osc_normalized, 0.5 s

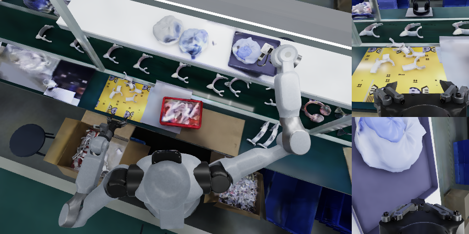R 632 -594 480, 60 -38 -70, 60 -37 71, 0. L 421 328 138, 79 -21 -57, -26 -97 0, 90. Camera 1 -21 1312, 32 -2 -95, -3 -100 1

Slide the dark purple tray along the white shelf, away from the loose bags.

[0.004, -0.150, -0.206, 0.001, 0.004, -0.001, 1.00, 0.000, 0.000, 0.000, 0.000, 0.000, 0.000, -1.00]
